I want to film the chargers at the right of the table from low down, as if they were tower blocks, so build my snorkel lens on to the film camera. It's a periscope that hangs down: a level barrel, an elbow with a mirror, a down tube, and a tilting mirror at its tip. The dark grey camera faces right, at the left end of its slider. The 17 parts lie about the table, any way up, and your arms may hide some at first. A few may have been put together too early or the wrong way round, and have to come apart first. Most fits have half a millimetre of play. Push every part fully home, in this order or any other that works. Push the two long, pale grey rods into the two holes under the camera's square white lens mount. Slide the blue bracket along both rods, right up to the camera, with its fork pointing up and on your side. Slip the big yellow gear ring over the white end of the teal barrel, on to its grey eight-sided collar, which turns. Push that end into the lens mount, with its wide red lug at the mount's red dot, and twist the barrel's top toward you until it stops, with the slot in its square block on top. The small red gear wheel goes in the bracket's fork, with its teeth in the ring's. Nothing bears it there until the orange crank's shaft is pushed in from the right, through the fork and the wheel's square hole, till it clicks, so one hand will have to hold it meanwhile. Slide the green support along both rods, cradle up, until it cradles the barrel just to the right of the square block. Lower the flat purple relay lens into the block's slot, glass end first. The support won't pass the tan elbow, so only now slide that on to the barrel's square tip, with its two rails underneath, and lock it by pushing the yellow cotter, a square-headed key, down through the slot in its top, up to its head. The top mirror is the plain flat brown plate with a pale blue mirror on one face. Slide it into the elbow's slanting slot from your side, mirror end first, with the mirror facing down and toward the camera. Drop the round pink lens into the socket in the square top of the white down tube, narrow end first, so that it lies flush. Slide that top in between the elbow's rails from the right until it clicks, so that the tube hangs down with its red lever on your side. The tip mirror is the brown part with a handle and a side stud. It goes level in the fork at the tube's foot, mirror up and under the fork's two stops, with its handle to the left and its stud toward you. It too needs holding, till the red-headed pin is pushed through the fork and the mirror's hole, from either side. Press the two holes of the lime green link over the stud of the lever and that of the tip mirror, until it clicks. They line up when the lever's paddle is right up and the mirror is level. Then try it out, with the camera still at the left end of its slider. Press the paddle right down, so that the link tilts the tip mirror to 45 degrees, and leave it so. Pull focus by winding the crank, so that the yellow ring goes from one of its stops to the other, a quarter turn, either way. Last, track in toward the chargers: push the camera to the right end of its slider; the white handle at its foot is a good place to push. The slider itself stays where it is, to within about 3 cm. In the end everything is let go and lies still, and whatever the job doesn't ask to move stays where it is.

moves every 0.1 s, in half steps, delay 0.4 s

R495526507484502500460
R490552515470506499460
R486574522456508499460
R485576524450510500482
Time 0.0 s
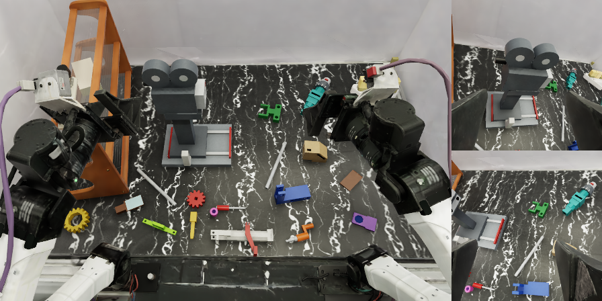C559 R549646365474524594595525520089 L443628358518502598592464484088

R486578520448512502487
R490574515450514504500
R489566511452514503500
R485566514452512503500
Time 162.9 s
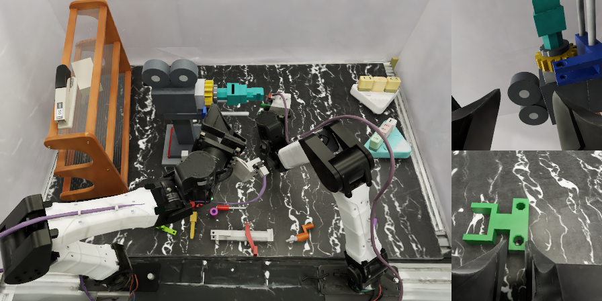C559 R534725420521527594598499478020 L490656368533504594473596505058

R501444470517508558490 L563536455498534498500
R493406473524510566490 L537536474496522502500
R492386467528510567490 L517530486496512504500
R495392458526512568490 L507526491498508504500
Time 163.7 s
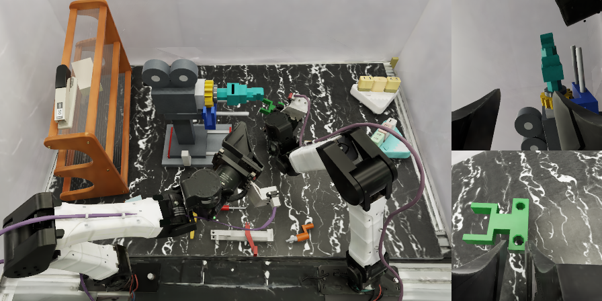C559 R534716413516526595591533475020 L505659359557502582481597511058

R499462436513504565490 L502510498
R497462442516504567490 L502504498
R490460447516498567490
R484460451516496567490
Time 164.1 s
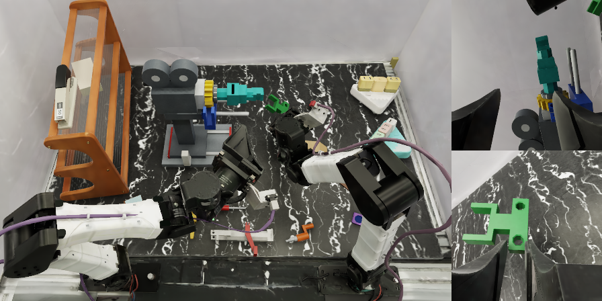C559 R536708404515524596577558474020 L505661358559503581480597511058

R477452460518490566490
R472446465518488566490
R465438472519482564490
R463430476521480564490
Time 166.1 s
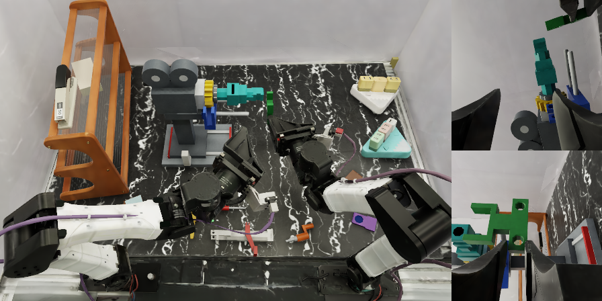C559 R525688389478506597505600496020 L505662358560503580479597512058

R498452500511498511490
R500456500511498509490
R500470500507498507490
R500490500
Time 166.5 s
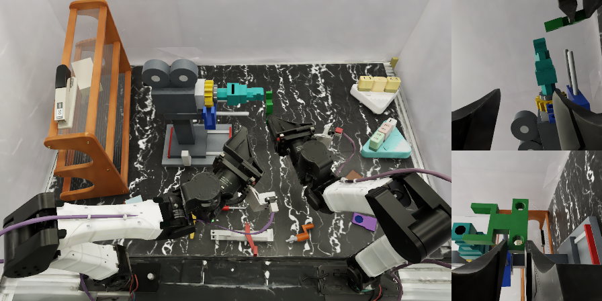C559 R525688388477505597504600496020 L505662358560503580479597512058

hold
R498506500
R500508500
R500506502
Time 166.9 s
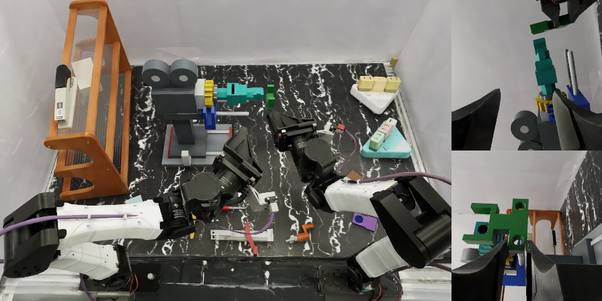C559 R524681389476498597499600501020 L505662358560503580479597512058

R500508502
R500506502
R500506502
R500506502
R500506500
R500506500
R500506500
R500506500
R500506500
R500506500
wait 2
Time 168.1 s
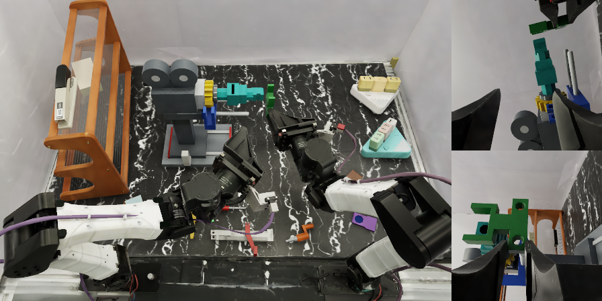C559 R524681389476498597499600501020 L505662358560503580479597512058

R486504500
R472504497
R462504498
R458506499
R464508500
R472506503
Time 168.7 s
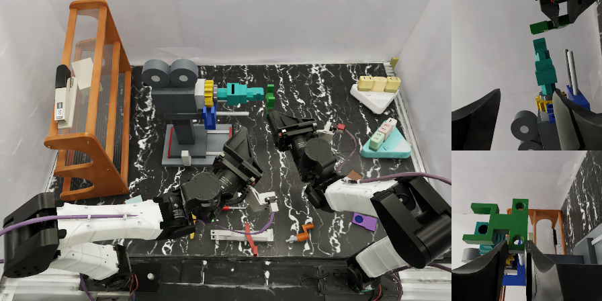C559 R524681389476499597499600501020 L505662358560503580479597512058

R478504502
R486502502
R486502502
R484502502
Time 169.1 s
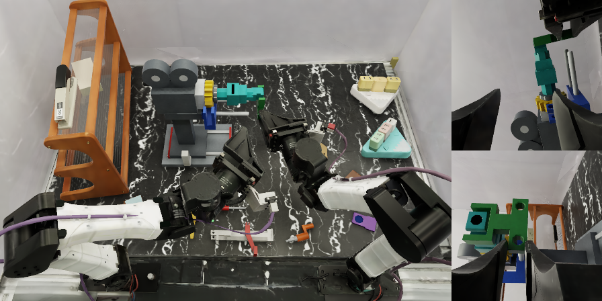C559 R518682388474499596499600500020 L505662358560503580479597512058

R480502500
R478502498
R486502500
R492502501
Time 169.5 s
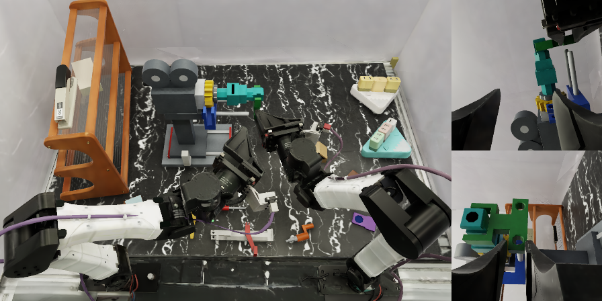C559 R516682389475499597499600500020 L505662358560503580479597512058

hold
hold
hold
R496500498
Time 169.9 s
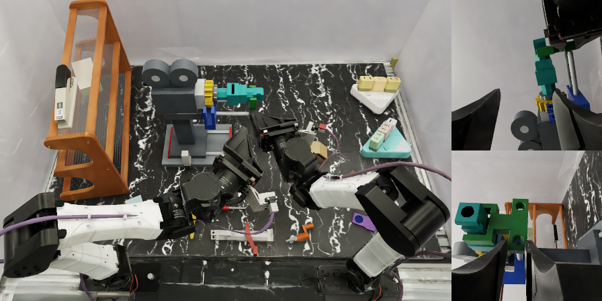C559 R513682389474500597499600500020 L505662358560503580479597512058

hold
R498494498
R500494500
R500496500
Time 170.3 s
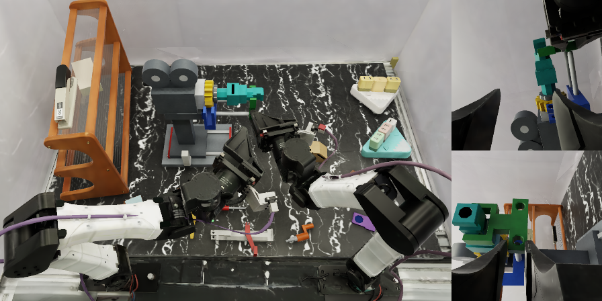C559 R513683389476500597499600500020 L505662358560503580479597512058

hold
hold
hold
hold
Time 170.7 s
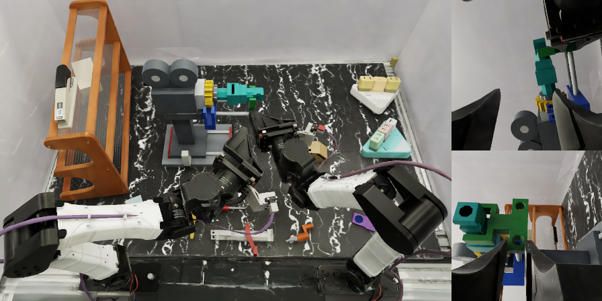C559 R513682389476499597499600500020 L505662358560503580479597512058

R496502500
R492504499500496500490
R488504501
R488502499500494500490
R488500499
R486502498498494500490
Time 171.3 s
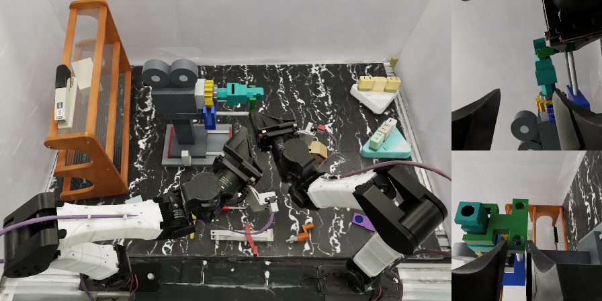C559 R513682389476499597499600501020 L505662358560503580479597512058

R481502496
R477502495
R473504493498496498490
R475504495
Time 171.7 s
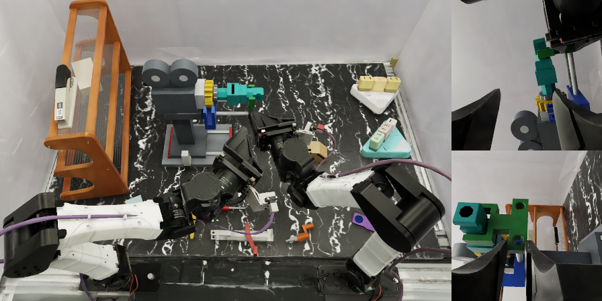C559 R512682389476498597499600501020 L505662358560503580479597512058

R477502495
R479502494
R477502493498496498490
R477502493
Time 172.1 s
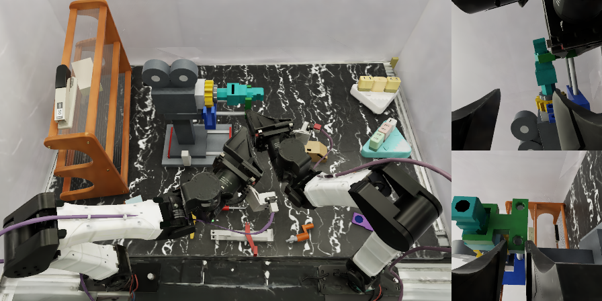C559 R509682389475498597499600501020 L505662358560503580479597512058

R475504493498494498490
R473504491498492498490
R471502489498492498490
R473502489498490498490
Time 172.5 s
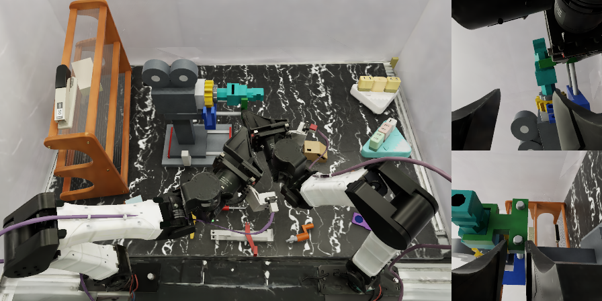C559 R507682389475498597499600501020 L505662358560503580479597512058

R472502487498490498490
R472502487498490498490
R474502487498488498490
R474502487500488498490
